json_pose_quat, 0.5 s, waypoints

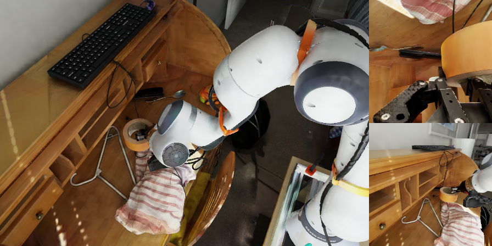R 628 -47 181, 61 -49 -62, 65 76 4, 26. Camera 236 414 963, 29 -54 -79, -88 -47 0
{"arm": {"position": [0.628, -0.047, 0.181], "rotation": [0.416, 0.319, 0.841, -0.136], "gripper": 0.026}}

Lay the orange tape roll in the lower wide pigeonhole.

{"arm": {"position": [0.688, 0.017, 0.202], "rotation": [0.472, 0.255, 0.839, -0.092], "gripper": 0.000}}
